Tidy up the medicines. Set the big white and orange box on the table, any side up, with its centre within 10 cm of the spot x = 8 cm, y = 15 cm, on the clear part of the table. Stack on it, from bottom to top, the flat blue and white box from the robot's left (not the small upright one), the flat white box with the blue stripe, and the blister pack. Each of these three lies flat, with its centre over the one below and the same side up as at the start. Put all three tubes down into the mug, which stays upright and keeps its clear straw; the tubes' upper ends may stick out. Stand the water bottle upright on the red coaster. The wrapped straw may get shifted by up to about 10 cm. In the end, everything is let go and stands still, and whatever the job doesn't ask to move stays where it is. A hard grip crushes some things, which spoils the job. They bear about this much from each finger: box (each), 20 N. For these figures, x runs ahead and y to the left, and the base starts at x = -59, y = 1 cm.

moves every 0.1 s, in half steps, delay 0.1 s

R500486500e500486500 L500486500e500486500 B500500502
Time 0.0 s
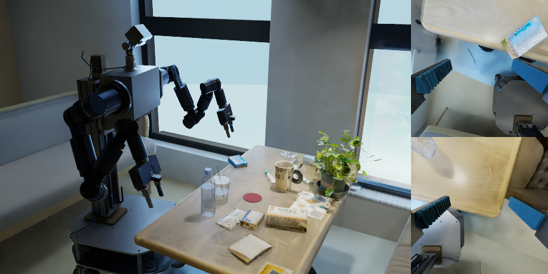C520 R455696592530595489470498405092e396675578 L541696792528596493472501404092e492676829 E500548

R501470502e501472502 L494478500e497474499
R501464502e494464506 L496472499e492464501
R501460502e492460507 L493470498e492460501
R501460502e497462503 L493470498e494464500
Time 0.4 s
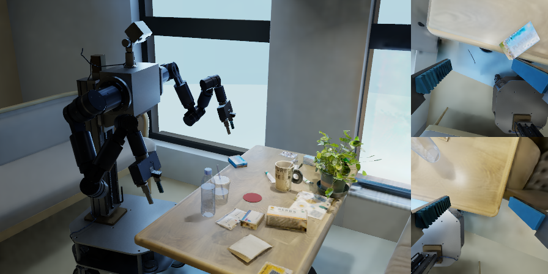C520 R455691591529595488470498405092e397671578 L542691792529595492472501404092e493671829 E500548

R501462504e492462509 L496472499e489462499
R501462504e490460509 L494468500e489460499
R501462502e495462504 L494470500e494462500
R501468502e488468508 L496478499e487468500
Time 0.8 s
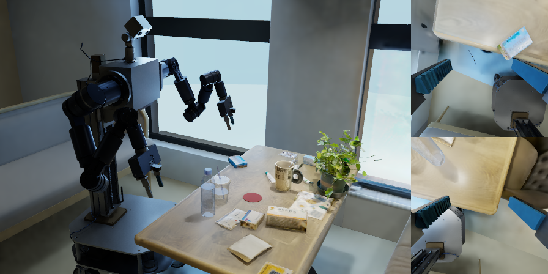C520 R456684592529595489470498405092e398664577 L542684792529595492472501404092e493665829 E500548

R501480502e489478510 L493490498e487480500
R501494502e485490511 L493502498e485490499
Re481492513 L494504500e483492499
R499496503e494494506 L494502500e491494499
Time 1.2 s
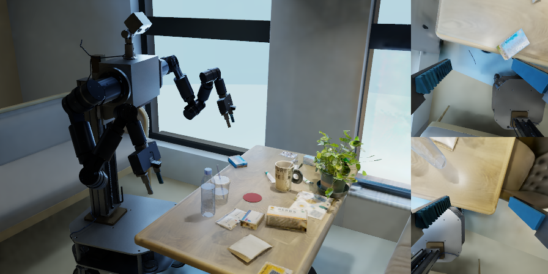C520 R456681591530595488470497405092e397661577 L542681793529595492472501404092e493662829 E500548

R501496504e501500502 L494506500e497500499
R501496504 L493506498
L496504499
hold
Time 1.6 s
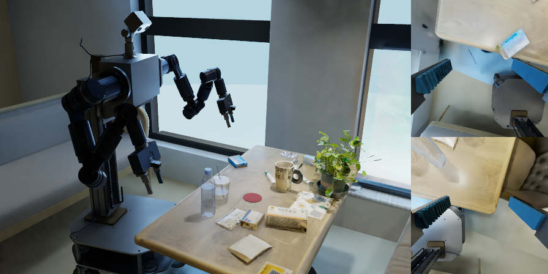C520 R455681591529595488470498405092e397660578 L541681792529596492472501404092e492662829 E500548

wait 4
R486484509502500506500
R473470519503500510500
R457450537507496521500e560420432
R442434546511494532500e568370400
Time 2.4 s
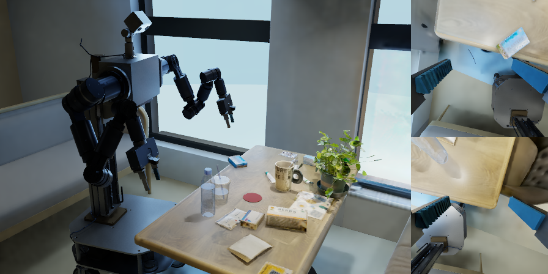C520 R451677595524597491469499405092e403657577 L541682792528596492472501404092e492662829 E500548

R434428543509494535500e571372422
R433430541511496532500e565394456
R457450529506496519500
R476468518502498508500
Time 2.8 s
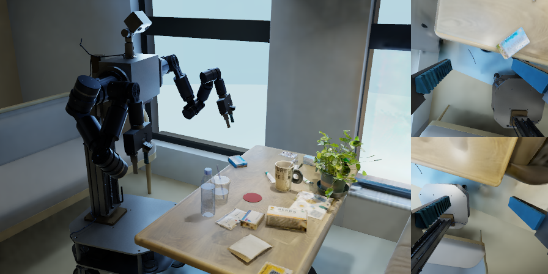C520 R439664605502600499472500404092e416636563 L541682792528596492472501404092e492662829 E500548

R489486510e501468483
R499496503e493478485
hold
hold
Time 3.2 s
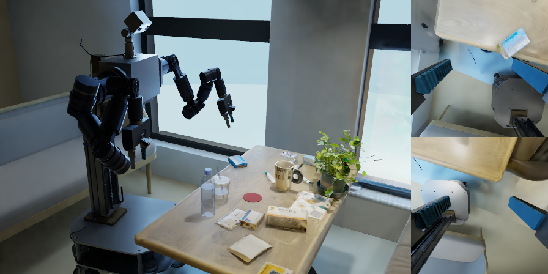C520 R437661606500600500472500404092e418630561 L541682793528596492472501404092e492662829 E500548

hold
B504502500
B508505500
B513507500
B516509500
B518510499
B518510499
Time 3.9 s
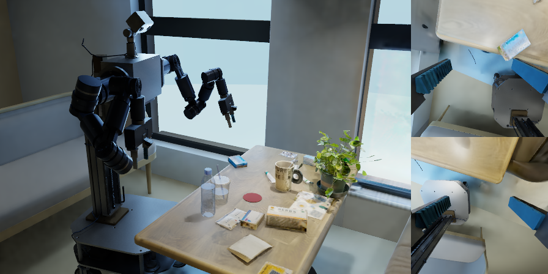C520 R440661607500600500472500404092e421630562 L544682793528596492472501404092e494662829 E500548

B518510499
B518510499
B518510500
B518511500
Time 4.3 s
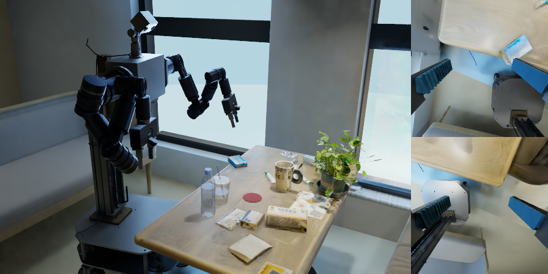C520 R445661608500600500472500404092e425630562 L549682794528596492472501404092e499662830 E500548

B518511499
B518511499
B518510499
B518510499
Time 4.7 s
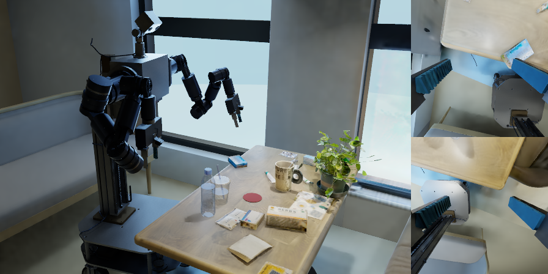C520 R449661609500600500472500404092e430630563 L554682795528596492472501404092e504662831 E500548

B518510499
B518510499
B518510499
B518510499
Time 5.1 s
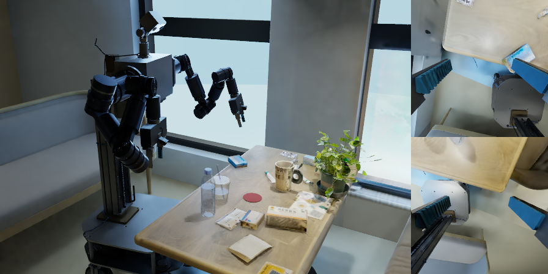C520 R454661609500600500472500404092e435630564 L559682795528596492472501404092e509662832 E500548

B518511499
B518511500
B518511500
B518510499
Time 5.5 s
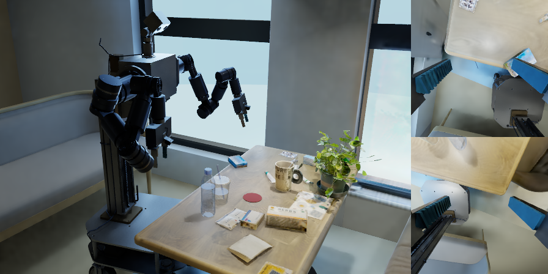C520 R459661610500600500472500404092e439630565 L564682796528596492472501404092e514662832 E500548

B518510499
B517510499
B517510499
B517510499
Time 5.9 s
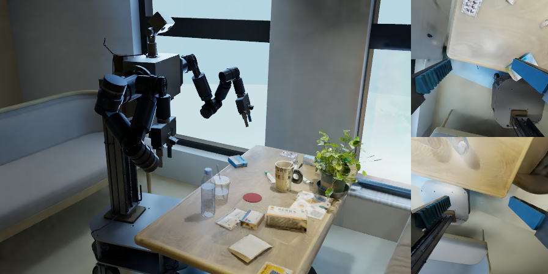C520 R463661611500600500472500404092e444630566 L568682797528596492472501404092e519662833 E500548

B518510499
B518511499
B518511499
B518511499
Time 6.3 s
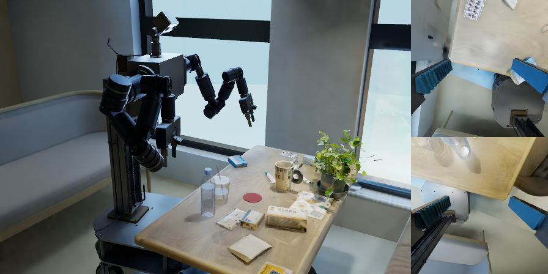C520 R468661612500600500472500404092e449630567 L573682797528596492471501404092e524662834 E500548

B518510500
B518510500
B518510499
B518510499
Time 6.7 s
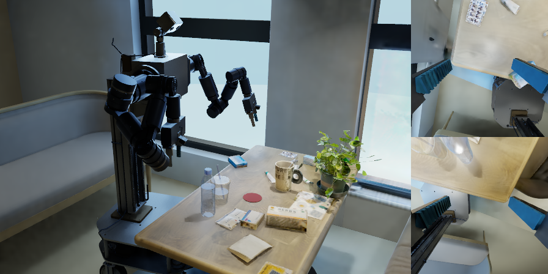C520 R473661613500600500471500404092e453630568 L578682798528596492471501404092e529662835 E500548

B518510499
B518510499
B518511499
B518511499
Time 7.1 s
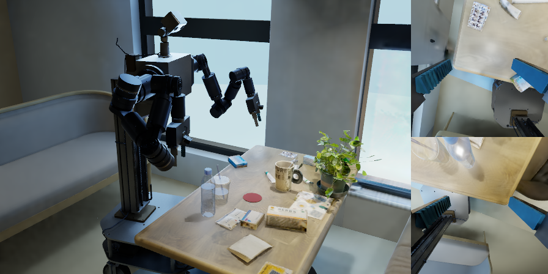C520 R478661613500600500471500404092e458630568 L583682799528596492471501404092e534662835 E500548

B518511499
B518510499
B518510500
B518510500
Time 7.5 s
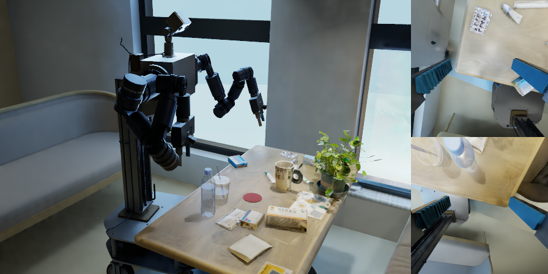C520 R482661614500600500471500404092e463630569 L588682799528596492471501404092e539662836 E500548

B518510499
B518510499
B518510499
B518511499
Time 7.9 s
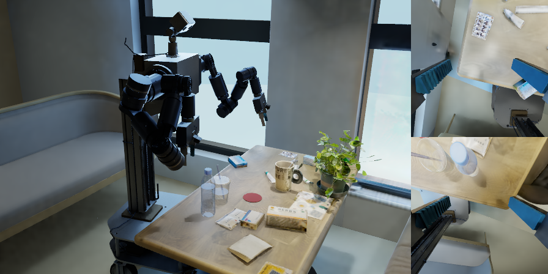C520 R487661615500600500471500404092e467630570 L593682800528596492471501404092e544662837 E500548

B518511499
B518511499
B518511499
B518510499
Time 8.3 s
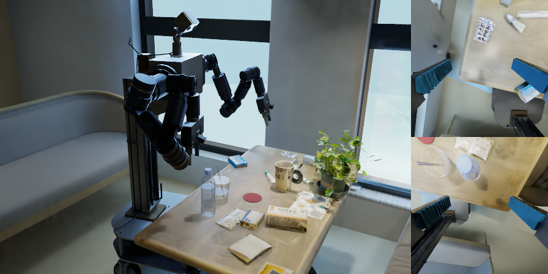C520 R492661616500600500471500404092e472630571 L598682801528596492471501404092e549662838 E500548

B518510500
B517510500
B517510499
B517510499
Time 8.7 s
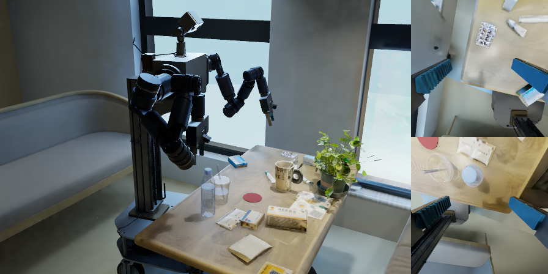C520 R497661617500600500471500404092e477630572 L603682801528596492471501404092e554662838 E500548

B518510499
B518510499
B518511499
B518511499
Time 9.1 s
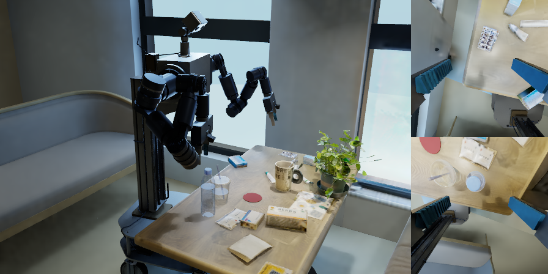C520 R501661617500600500471500404092e481630572 L608682802528596492471501404092e559662839 E500548

B518511499
B514508500
B509505500
B505503500
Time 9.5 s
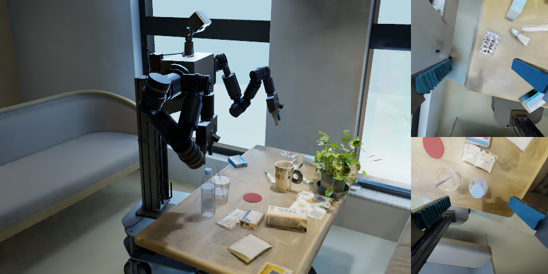C520 R506661618500600500471500404092e485630573 L613682803528596492471501404092e563662840 E500548

hold
hold
hold
R501520502500500500468
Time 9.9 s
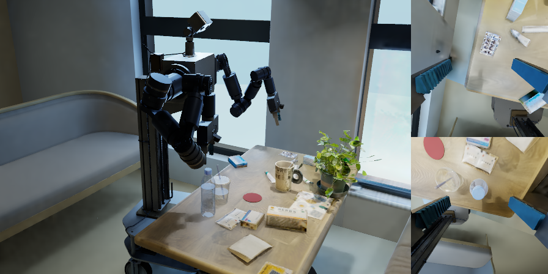C520 R506661618500600500471500404092e486631573 L613682803528596492471501404092e564662840 E500548

R501544504500500500468
R501558504501500502485e452518489
R499562503e444508483
R499550498
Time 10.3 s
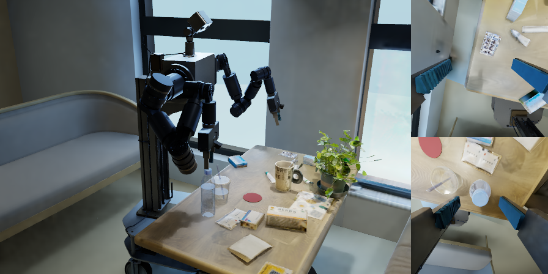C520 R507671619500600500471500404061e480635573 L613681803528596492471501404092e564662840 E500548

R498540501
R498522501
R497506499e491490492
R500498500e497488492
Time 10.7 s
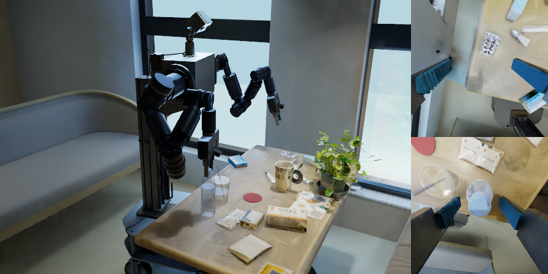C520 R507678619499600500471500404060e474637572 L613681803528596492471501404092e564662840 E500548

hold
hold
hold
R500500500500500500460
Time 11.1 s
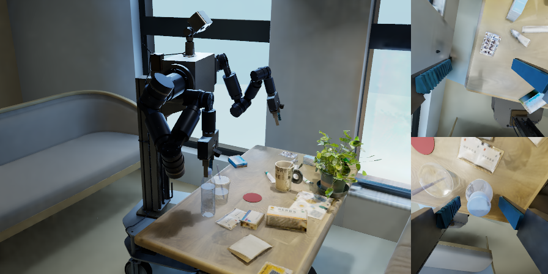C520 R507678619499600500471500404060e474636572 L613681803528596492470501404092e564662840 E500548

R500500500500500500460
R500498500500500500473
R500498500500500500484
R500500500500500500484
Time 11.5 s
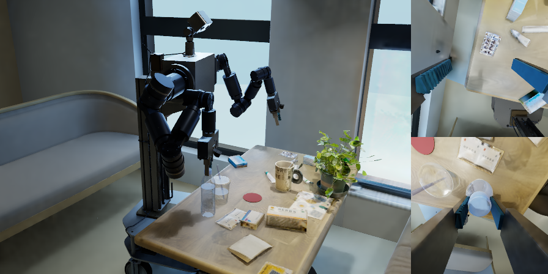C520 R507678619499600500471500404031e474636572 L613681803528596492470501404092e564662840 E500548

R500500500500500500484
R518484502
R535468503
R574470506
R604478508
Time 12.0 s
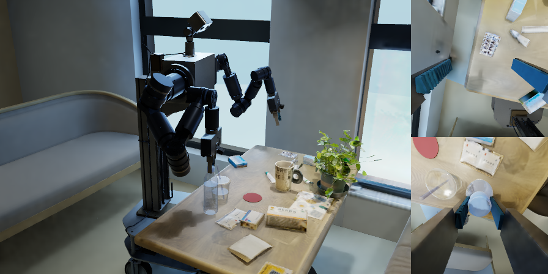C520 R512674619499600500471500404031e480634573 L613681802528596492470501405092e565662840 E500548

R618478518
R624480527
R615484551
R605488572
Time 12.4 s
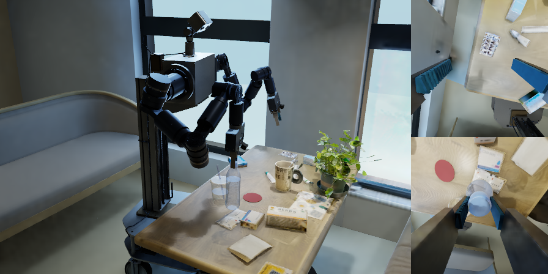C520 R536671624499600500470500405031e498629582 L613681802528596492470501405092e565662839 E500548

R589496592e583496594
R575502605e575508605
R552512607
R538518599
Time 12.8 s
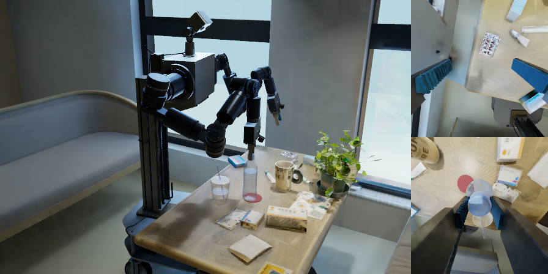C520 R554671643499600500471500404031e514627599 L613682802528596492470501405092e565662840 E500548

R522516571
R512512547e510524554
R505506521e502524537
R499502509
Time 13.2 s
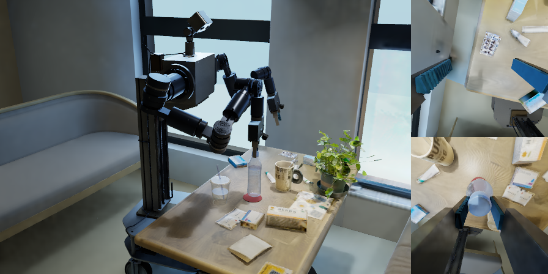C520 R559674656500600500471500404031e520629611 L613682803528596492470501404092e564662840 E500548

hold
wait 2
R499506498
R499512496
R499514498
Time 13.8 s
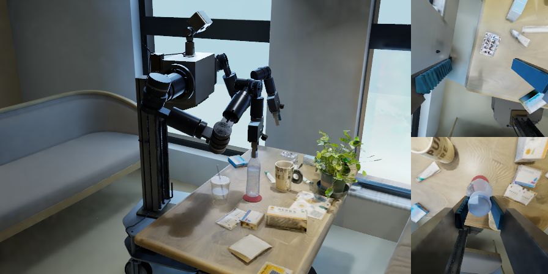C520 R559674657500600500471500404031e520631613 L613682803528596492470501404092e564662840 E500548

R500514500e493520511
R500506500e496518512
hold
hold
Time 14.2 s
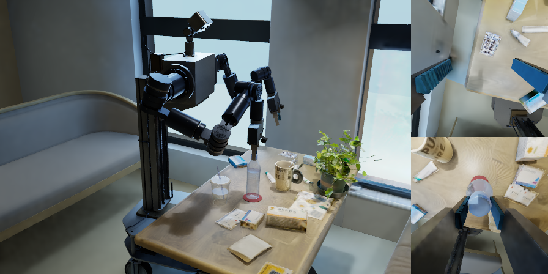C520 R559677656500600500471500404031e518634614 L613682803528596492470501404092e564662840 E500548

hold
hold
R500498500500500500540
R500496500500500500540
R501478497500500500540
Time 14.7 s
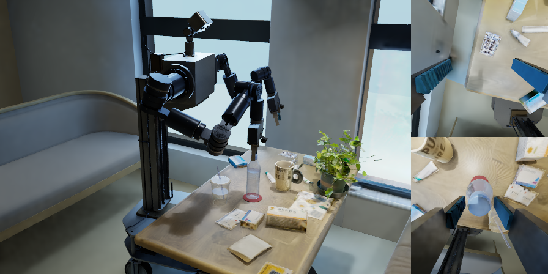C520 R559677656499600500471500404055e519633614 L613682803528596492470501404092e564662840 E500548

R505462496500500500524
R530474481499500498509
R552490465e509482501
R565516448e501494497
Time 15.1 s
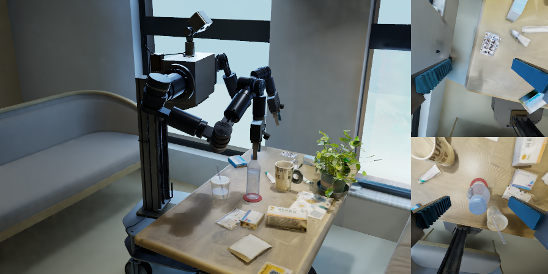C520 R563672653500600500471500404090e520630614 L613682803528596492470501404092e564662840 E500548

R572540437499500498500
R562550422499500496500
R550552411498500494500
R537554405e477526476
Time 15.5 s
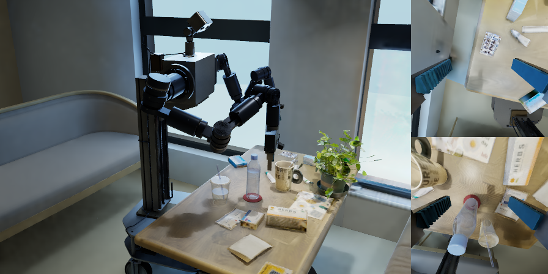C520 R577680639502600499473500404090e519630611 L613682803528596492470501404092e564662840 E500548

R527554400499500496500e476528479
R519554401499500496500
R518552399499500496500
R516548410
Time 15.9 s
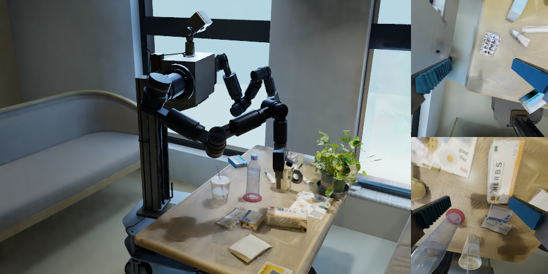C520 R583691618506600498474500403090e515633605 L613682803528596492470501404092e564662840 E500548

R513544421499500498500
R508538451
R502532474
R501516491
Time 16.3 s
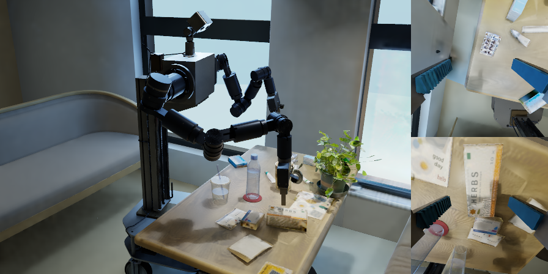C520 R585701604507600498474500403090e512634601 L613682803528596492470501404092e564662840 E500548

hold
hold
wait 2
R500516500
R500534500
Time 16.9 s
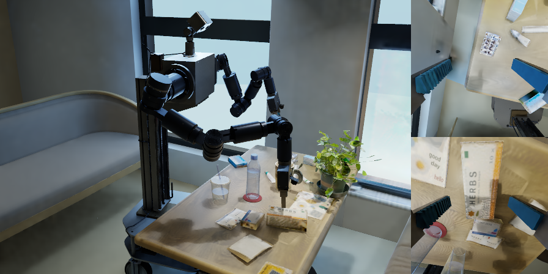C520 R585703603507600498474500403090e512635601 L613682803528596492470501404092e564662840 E500548

R499548498499502498500
R499558498
R497554499
R498548501
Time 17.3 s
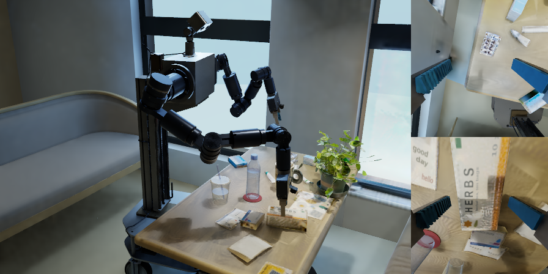C520 R585713602508600497473500404090e510638602 L613682803528596492470501404092e564662840 E500548

R498538501
R498530501
R500516500
hold
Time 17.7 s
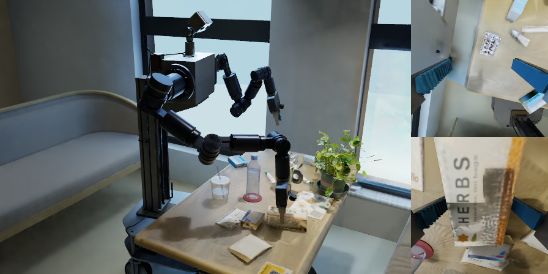C520 R585720602508600497473500404090e510640604 L613682803528596492470501404092e564662840 E500548

hold
hold
R500498500500500500495
R500498500500500500495
R500500500500500500492
